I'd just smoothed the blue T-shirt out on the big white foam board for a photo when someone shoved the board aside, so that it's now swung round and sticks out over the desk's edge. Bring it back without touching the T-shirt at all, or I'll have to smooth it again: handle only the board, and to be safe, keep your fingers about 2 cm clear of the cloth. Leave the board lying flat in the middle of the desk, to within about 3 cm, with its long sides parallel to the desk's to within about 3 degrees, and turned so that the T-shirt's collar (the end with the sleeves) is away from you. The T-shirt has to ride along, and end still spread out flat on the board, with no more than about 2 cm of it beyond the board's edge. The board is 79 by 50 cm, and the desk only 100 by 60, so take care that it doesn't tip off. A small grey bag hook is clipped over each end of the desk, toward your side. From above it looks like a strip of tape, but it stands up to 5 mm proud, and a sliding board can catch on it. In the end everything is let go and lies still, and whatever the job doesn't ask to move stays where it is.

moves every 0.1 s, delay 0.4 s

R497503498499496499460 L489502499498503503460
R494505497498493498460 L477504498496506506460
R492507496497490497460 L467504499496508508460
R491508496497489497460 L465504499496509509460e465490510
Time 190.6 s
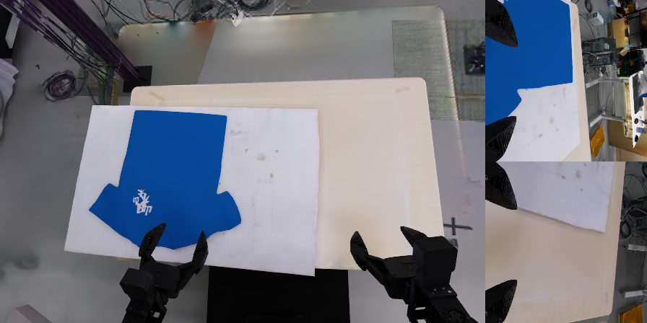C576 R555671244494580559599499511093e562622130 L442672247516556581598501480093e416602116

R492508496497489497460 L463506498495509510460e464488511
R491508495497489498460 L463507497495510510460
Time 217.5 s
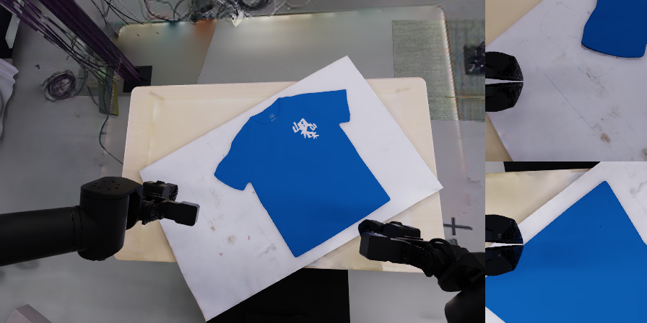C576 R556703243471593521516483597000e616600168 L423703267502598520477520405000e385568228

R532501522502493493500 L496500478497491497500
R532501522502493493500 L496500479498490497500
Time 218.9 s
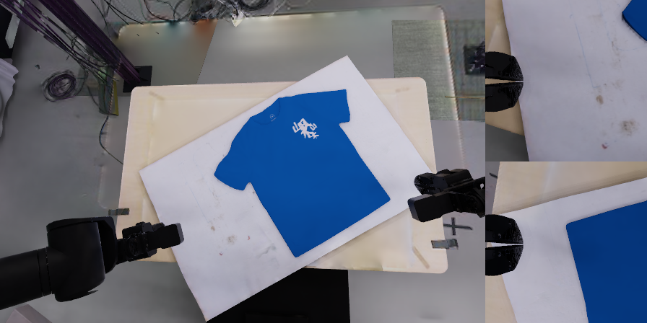C576 R596704272494597522470477593000e617597185 L416704238505599512526510404000e371571209

R516502512501496496500 L499501486499495499500
R519501513501496496500 L498501484498494498500
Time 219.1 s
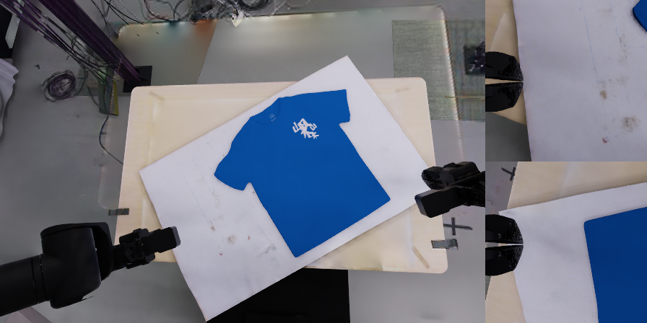C576 R602704276496597523464477591000e616598188 L415704234506599510533508406000e370571206

R511500509501498498500 L499501489499496499500
R510500508501499498500 L499501491499497499500
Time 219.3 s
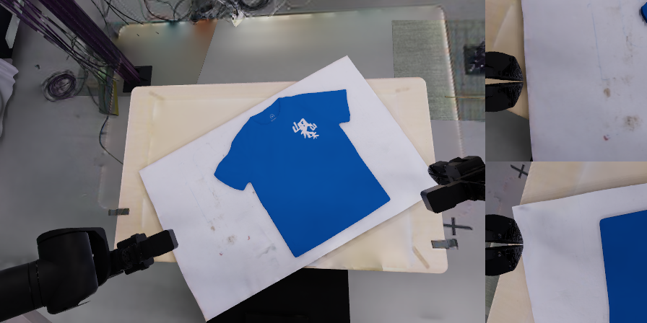C576 R605704279498597524461478589000e615598190 L415704231507599510536507407000e369571203

R509501506500498498500 L500500492499498499500
R509501506500498498500 L499500492499497499500
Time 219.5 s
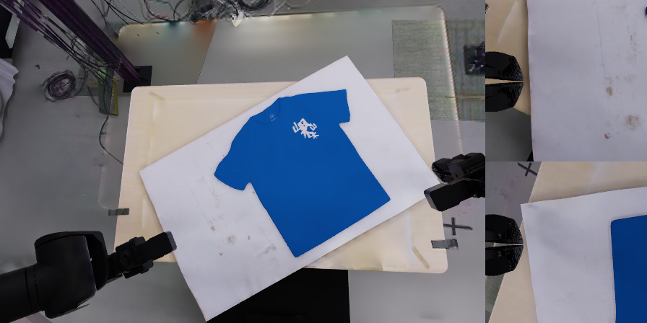C576 R609705281500597524457478588000e614598192 L414705229507599510540506409000e368571201

R508501506 L500500492
R506501504501500499500 L500501493499498500500
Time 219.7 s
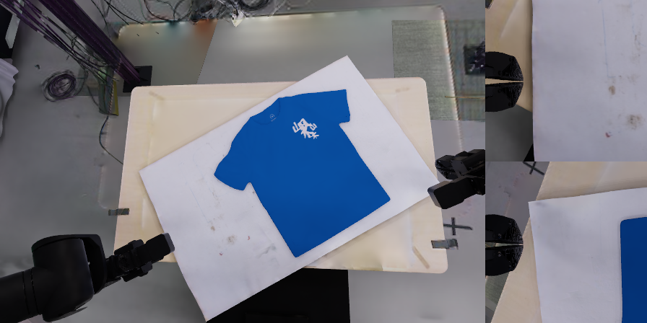C576 R611705283501597525456478587000e614598194 L414705227507599509543505410000e368571200

R506501504501499498500 L500501494
R507501503 L500500496499499499500
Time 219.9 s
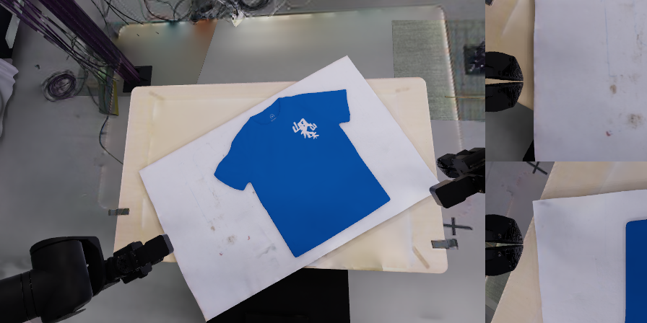C576 R612705284502597525454479586000e613598195 L413705226508599509544505410000e367571199

R506500503 L499500496
R506500503500500499500 L499500496500498500500
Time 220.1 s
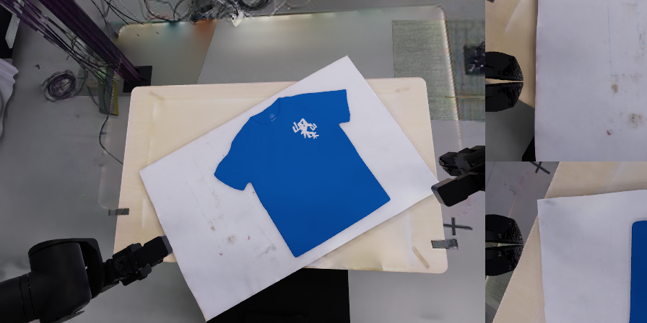C576 R613705285502597525453479586000e613599196 L413705225508599509546504411000e367571198

R503501502 L500500497
L501500498
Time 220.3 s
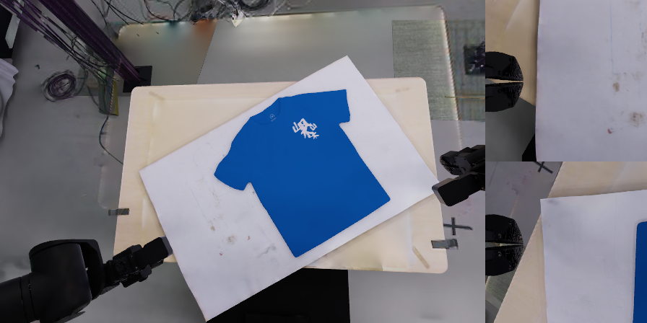C576 R615705286503597526452479585000e612599196 L413705224508599508546504411000e367571198

hold
hold
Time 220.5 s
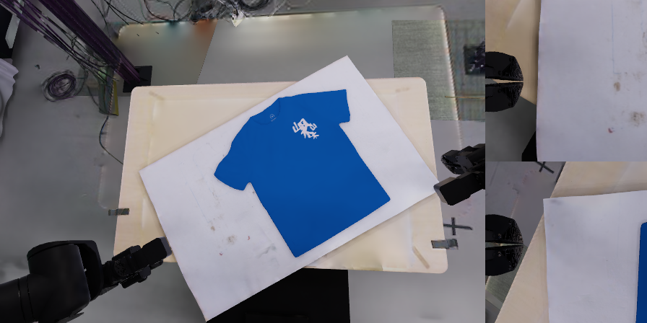C576 R616705287504597526451479585000e612599197 L413705223508599508547503412000e367571197

hold
hold
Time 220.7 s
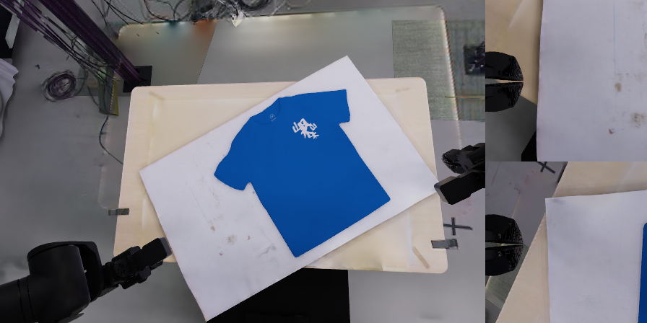C576 R616705287504597526451480585000e612599198 L413705223508599508548504412000e367571197

hold
R501512499 L500511499
R502524499 L500523498
R500527497 L498527497
R500523499 L498525497
R496516497 L502518501
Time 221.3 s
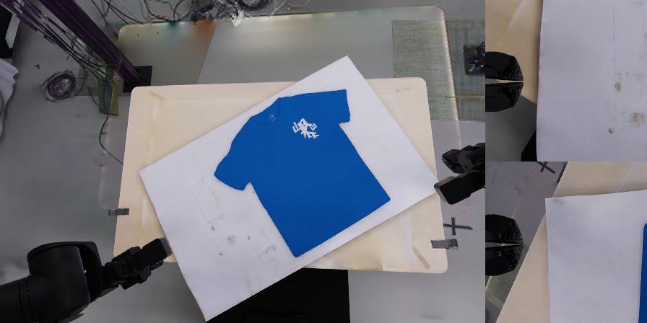C576 R616706287504596526451479585000e611599198 L413706223508599509548504412000e367572198

R492511495 L505512504
R489507493 L510505508
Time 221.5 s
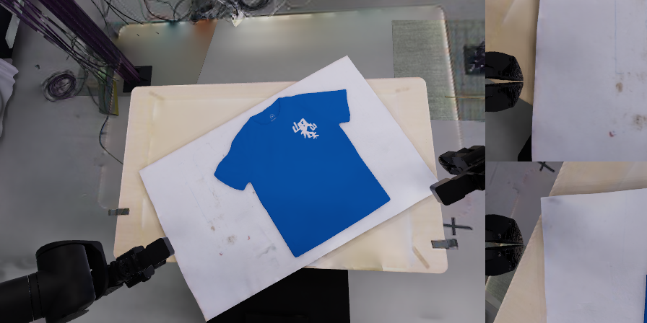C576 R616711287504596526451479585000e609601200 L414711223509599509548504413000e368574201

R486504492 L511502508
R488502491 L508500509500501500500
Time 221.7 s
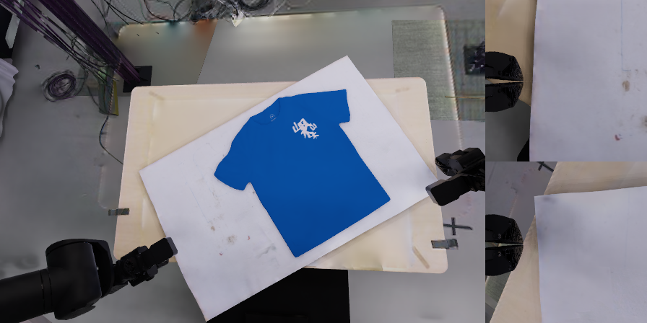C576 R616715287504597526451479585000e607603201 L414715222508599508548503412000e370576204

R487502491499500501500 L504500509
R485502490497501502500 L499499511500502499500
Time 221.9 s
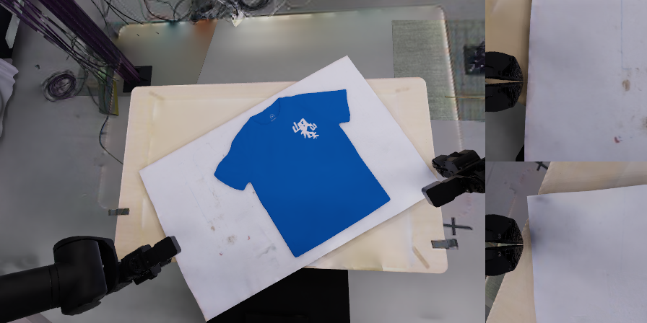C576 R615717286505597526451480585000e606604201 L415717223508599508548503412000e372577207

R483502489496501503500 L496499514501503499500
R481501488496501504500 L492498517502503499500
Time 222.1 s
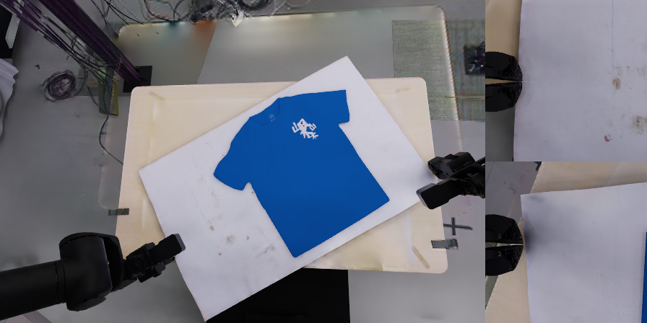C576 R613718285505596526451480585000e607604199 L417717224508599508548503412000e373578209

R481501487496502504500 L491498517501503499500
R479501485496503504500 L488498520501504499500
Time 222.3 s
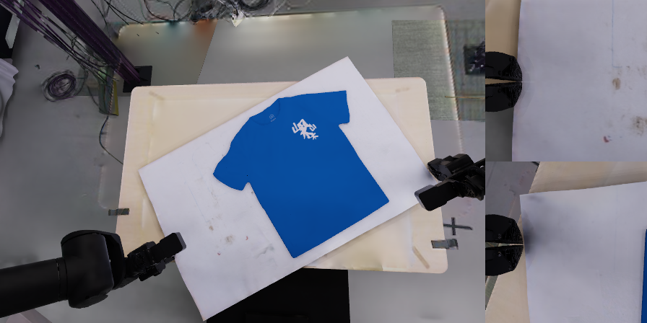C576 R612718283506597525453481586000e607604198 L417717225508599507547502412000e373578210

R478501484495503504500 L486498523502505499500
R475501480494504505500 L483498526502505499500
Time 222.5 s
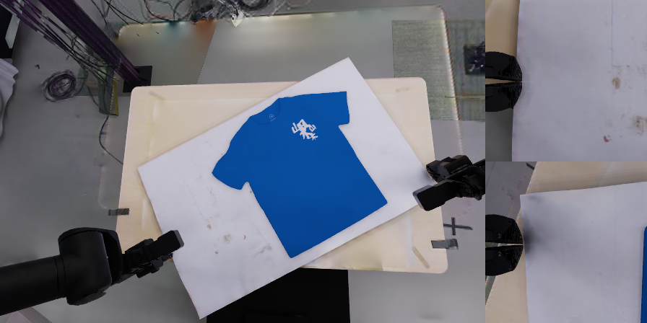C576 R611718281506597523454482587000e608605197 L415718226508599507546502411000e373578210

R474501478494505506500 L482498528501506499500
R474502476495505506500 L482498532502506499500
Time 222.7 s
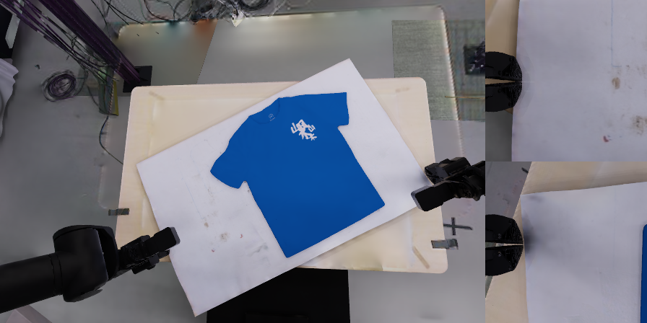C576 R610717279505598520457484589000e608605196 L412717229508599506543502410000e373577209

R475501475495505506500 L483498533502507500500
R475501473494505506500 L485499533502508500500
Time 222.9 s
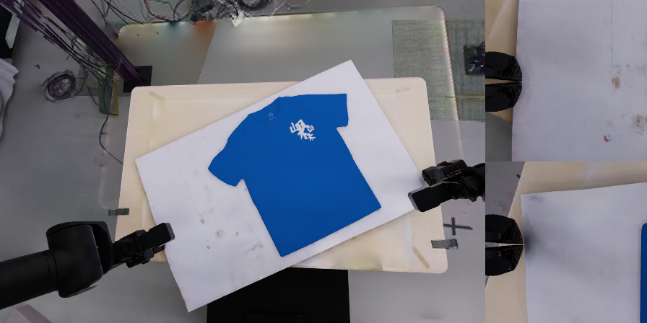C576 R607717276505599517461486591000e609605195 L408718233508599506540503408000e373576209

R476501473495506505500 L487499535502508500500
R477501473496506505500 L490498536502508500500
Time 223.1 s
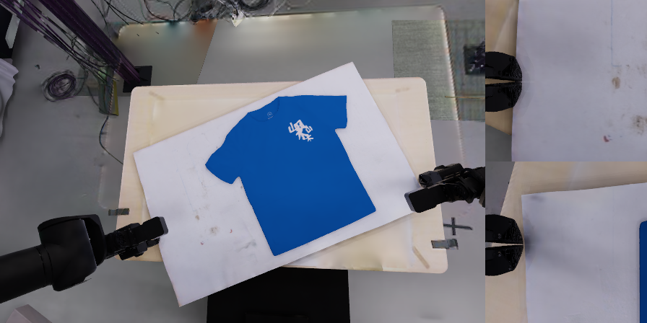C576 R604717272503599513466489593000e609605193 L403718238508599506536503407000e373575210

R478501472496506505500 L492498537502508500500
R480500471496506505500 L496498538502509501500
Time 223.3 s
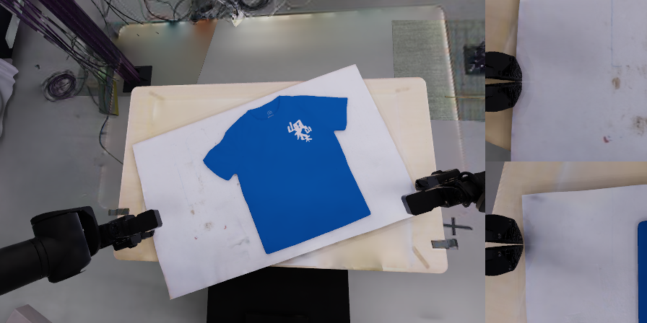C576 R601717268500600510471491595000e610605190 L399718243508599506532504405000e373575211

R480500470497506505500 L497499538502509501500
R483500471498507504500 L503499539502509501500
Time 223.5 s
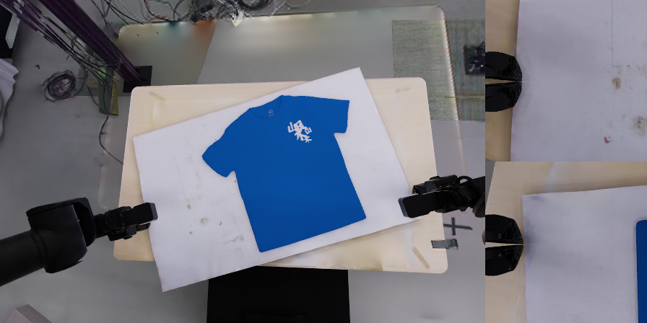C576 R598717263499600507476493597000e611605187 L395718249508599507527504404000e374575213

R483500472498506504500 L505499538502509501500
R486500482499503503500 L508499525502506500500
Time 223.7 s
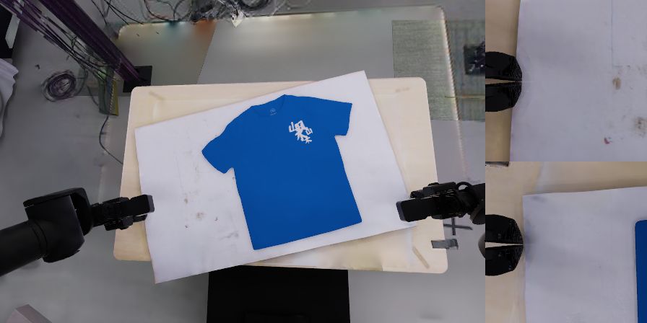C576 R596717258497600505482494598000e612604184 L392718256507600507521506402000e376575216

R487500484499503503500 L510499521501505500500
R488499483500504503500 L512500521501506500500
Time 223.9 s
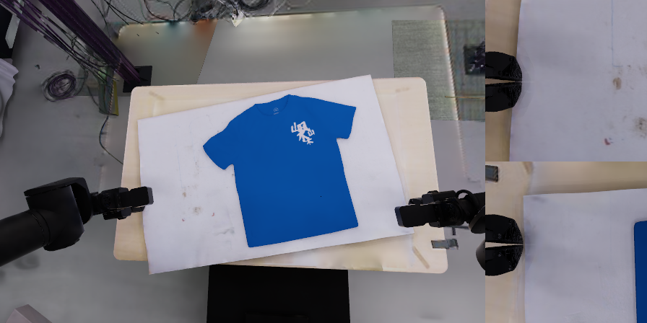C576 R594718253496600504488496599000e613604181 L391718263505600508515507401000e379576219

R489500482500503502500 L513499525502506500500
R489500487 L512500515501504499500
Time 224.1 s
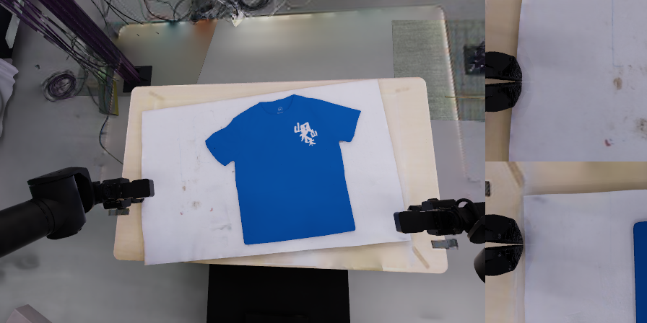C576 R593718249495600504492496600000e614603178 L390718270504600509510509401000e381577222

R489500489499501502500 L512500512501504499500
R490500490499502502500 L513500511500504499500
